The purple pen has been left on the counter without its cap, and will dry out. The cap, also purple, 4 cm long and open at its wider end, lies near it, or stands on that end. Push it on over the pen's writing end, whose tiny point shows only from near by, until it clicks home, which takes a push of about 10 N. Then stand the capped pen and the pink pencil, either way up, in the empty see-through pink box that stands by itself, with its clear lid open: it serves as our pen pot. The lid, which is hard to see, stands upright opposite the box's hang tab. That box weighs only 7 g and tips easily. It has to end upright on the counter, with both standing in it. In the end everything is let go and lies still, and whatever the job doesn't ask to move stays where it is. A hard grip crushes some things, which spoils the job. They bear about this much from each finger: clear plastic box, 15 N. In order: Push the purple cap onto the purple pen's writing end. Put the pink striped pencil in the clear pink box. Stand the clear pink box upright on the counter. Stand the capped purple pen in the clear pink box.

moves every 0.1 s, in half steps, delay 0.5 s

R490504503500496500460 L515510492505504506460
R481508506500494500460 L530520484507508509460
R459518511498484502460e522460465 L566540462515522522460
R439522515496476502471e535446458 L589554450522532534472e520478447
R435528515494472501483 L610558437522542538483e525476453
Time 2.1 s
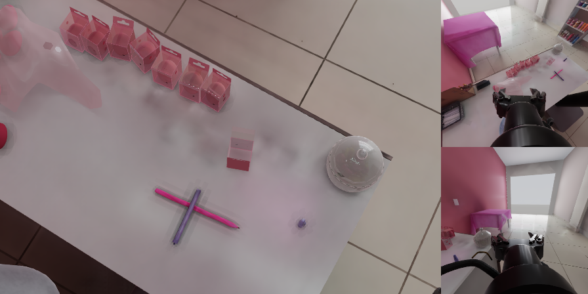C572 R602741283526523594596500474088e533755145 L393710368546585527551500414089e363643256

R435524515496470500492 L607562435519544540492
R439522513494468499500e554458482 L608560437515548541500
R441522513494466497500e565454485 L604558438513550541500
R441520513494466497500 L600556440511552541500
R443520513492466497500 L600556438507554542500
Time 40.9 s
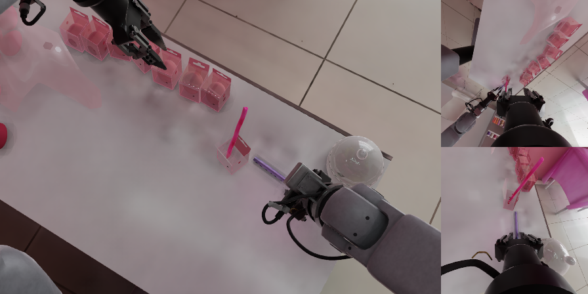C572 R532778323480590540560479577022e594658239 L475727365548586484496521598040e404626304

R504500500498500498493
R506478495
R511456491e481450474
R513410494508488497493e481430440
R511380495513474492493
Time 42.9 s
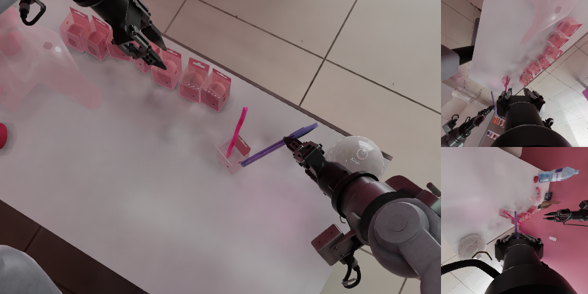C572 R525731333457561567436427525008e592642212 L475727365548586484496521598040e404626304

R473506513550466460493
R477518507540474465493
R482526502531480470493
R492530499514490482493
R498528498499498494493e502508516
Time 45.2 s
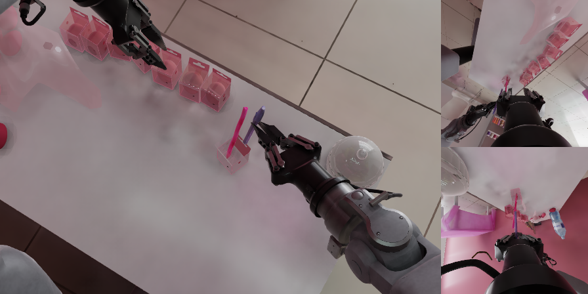C572 R512733339444538574418485445008e594649226 L475727365548586484496521598040e404626304

R500552496497514506493
R497534492499512506493
R497528492499512506493
R495518494498508504493e517542494
R493516493e521544486
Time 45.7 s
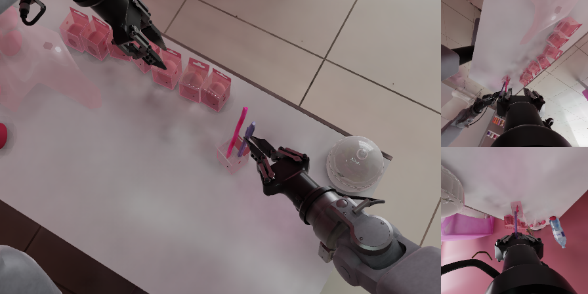C572 R511751338445540574417485447008e596658235 L475727365548586484496521598040e404626304

R498504498
R498504498
R500504498
R500504498
R500504498
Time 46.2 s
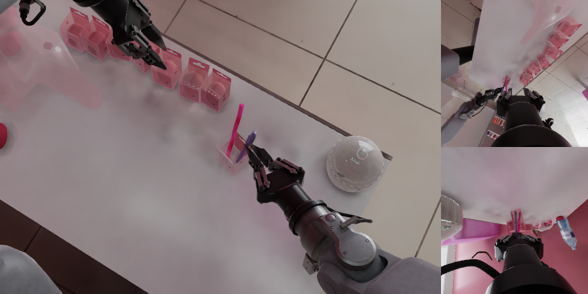C572 R511756338451538578413482454008e599666237 L475727365548586484496521598040e404626304

R500504498
R500502498
hold
hold
hold
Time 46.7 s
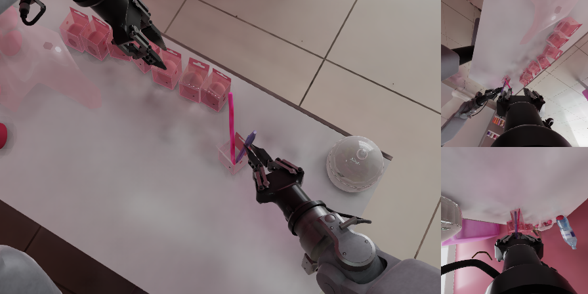C572 R510756338450538578413481454008e600668236 L475727365548586484496521598040e404626304

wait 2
L511508495496496500491
L525516489490490499491
L548530478477478497493
L563540473467466496500
L567548466459464497500
L565548466457464495500
L553546474468472498500e548510533
L541542475476482499500e555504524
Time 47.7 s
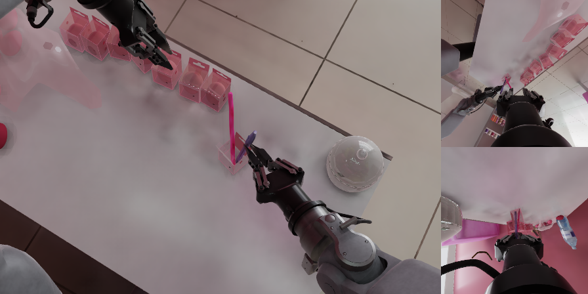C572 R510757338450538578413481454008e600669236 L481729363551584482488528595031e406627306

L524532483488492501500
L509526489
L506510495
L504504496e514498500
Le512496499
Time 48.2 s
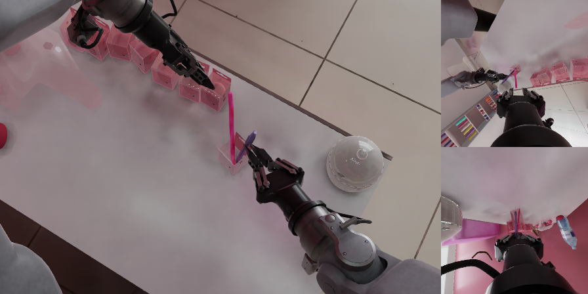C572 R510757338450538578413481454008e600669236 L497739357561574473466556576031e413630314

L498504498
L498504498
hold
hold
hold
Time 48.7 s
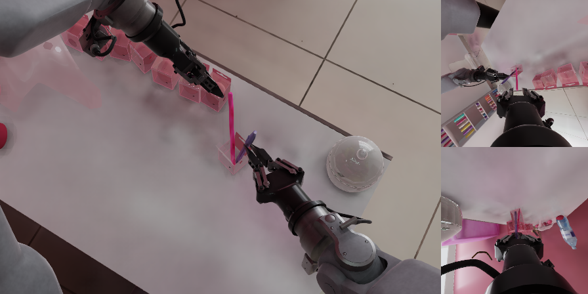C572 R510757338450538578413481454008e600669236 L498741356561574473464557574031e418630316

hold
L509512495500500500491
L519522490502500500491
L524530483502500500494
L526530483
L522526485e529502509
L519522490e527502507
L511516493500500502478
L506510495500500502478
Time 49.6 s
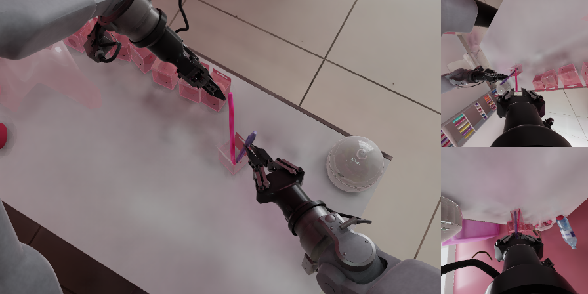C572 R510757338450538578413481454008e600669236 L501746354561574474464556575023e420631317

L506502497500500500487
L502502500500500500492
L500502500500500500492
L500502500500500502492
L506490497508510503492
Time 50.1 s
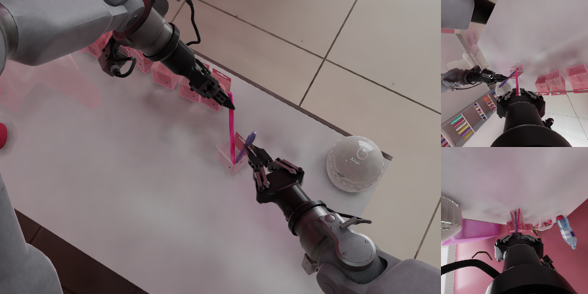C572 R510756338450538578413481454008e600669236 L505750352561574474464556574009e424631318

L509478495517520504492
L519468486529534505492
L526462479537542504492
L527466471540546501492
L520474465542546497492
L507486473531534490492
L500494480521522486492
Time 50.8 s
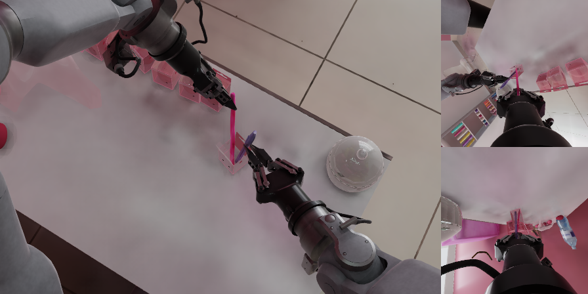C572 R510757338450538578413481454008e600669236 L506747351555579474473546584009e426628315

L493502493509508489492
L494504499501500494492
L496502502500498496526
L498500502500498498526
L500500500500500500522
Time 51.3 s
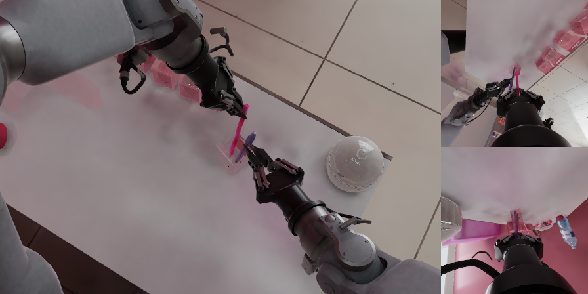C572 R510757338450538578413481454008e600669236 L509743345552584482506518598009e427622307

L500498500502500500506
L498498502
L498496500
L496494502
L496492502
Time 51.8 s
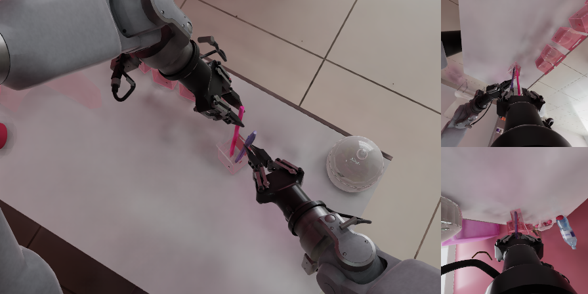C572 R510757338450538578413481454008e600669236 L509744344554582482506517598033e424622307

L489480505
L483468508
L466436518
L450412522
L449402528
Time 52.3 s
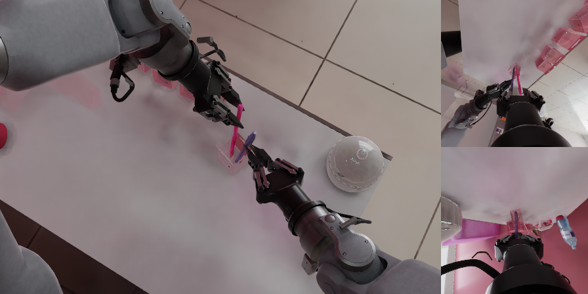C572 R510757338450538578413481454008e600669236 L508743344554582483506517598034e422621305

L451408526
L466436520
L480460516e498490478
L491484507e505494489
L497492506
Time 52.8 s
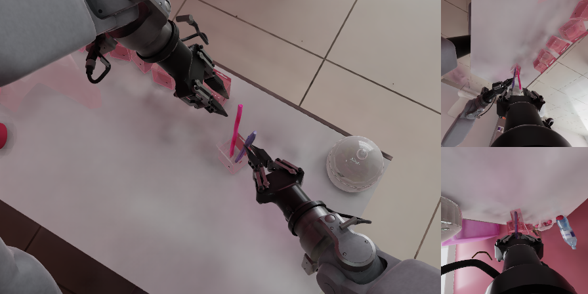C572 R510757338450538578413481454008e600669236 L499728346554582482507518598034e417619299

hold
hold
R502502500498502502494
R502502502496502504494
R502500500498500502525
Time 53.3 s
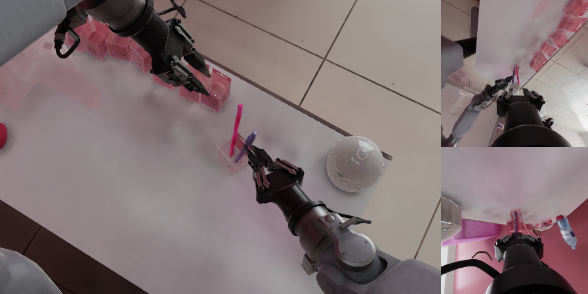C572 R510757337450538578413481454008e600669236 L494719349554582483506517598034e414616293

R502500500500500500526e505510491
R500498502502500500521e505510493
R499488506504500502506
R499490506
R500494504
R500496504
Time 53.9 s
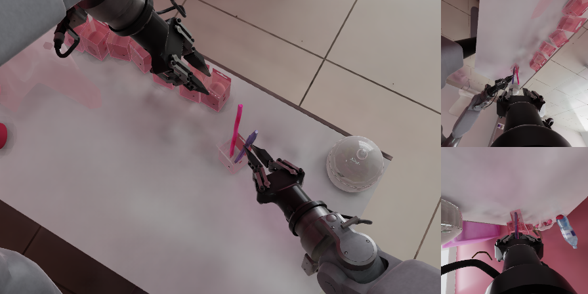C572 R511758337451540577413479455026e600669236 L494719349554582483506516598034e414616293

hold
R502498500
R504498498
R503498494
R510492481e514506462
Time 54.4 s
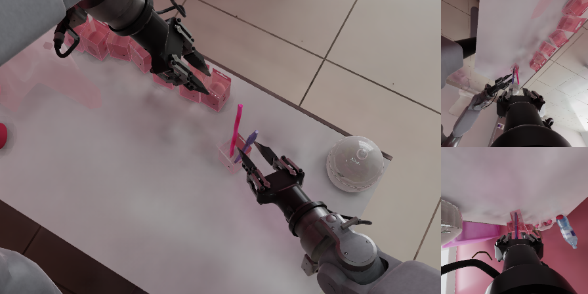C572 R511757337450538578413479455032e601670235 L494719349554582483506516598034e414616293

R518486468e520504443
R527478455
R530474444
R530468444
R526464449
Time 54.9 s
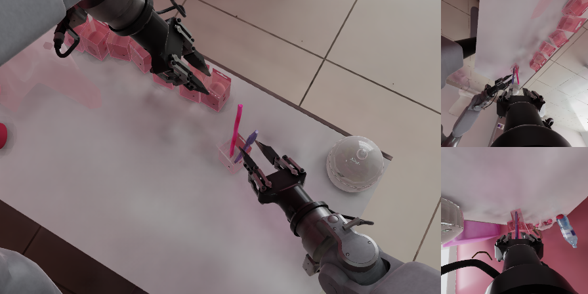C572 R512756336450538578413480455032e602670231 L494719349554582483506516598034e414616293

R518470464
R511480477
R503492488
R499498494
hold
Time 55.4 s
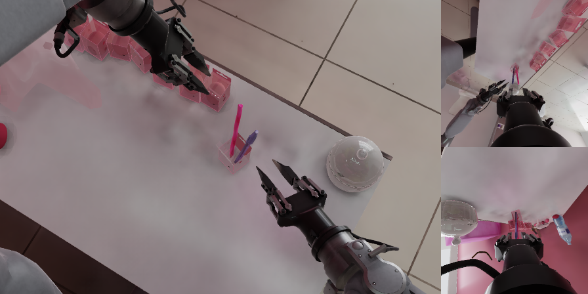C572 R520749324450538578413480455032e605669213 L494719349554582483506516598034e414616293

hold
hold
hold
hold
hold
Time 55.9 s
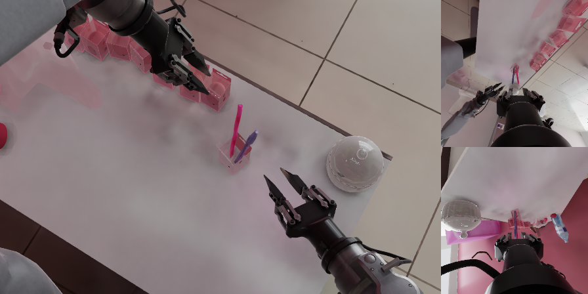C572 R521747321450538578413480455032e605668204 L494719349554582483506516598034e414616293

hold
hold
hold
hold
hold
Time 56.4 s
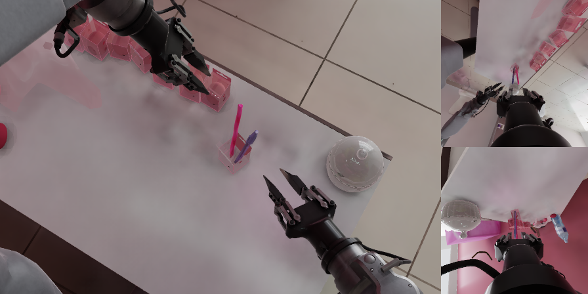C572 R521747321450538578413479455032e605668204 L494719349554582483506516598034e414616293

hold
hold
hold
hold
hold
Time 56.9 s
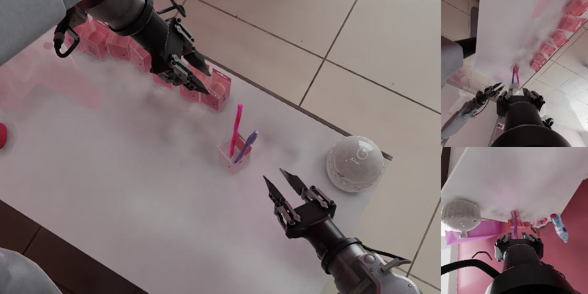C572 R521747321450538578413479455032e605668204 L494719349554582483506516598034e414616293

done
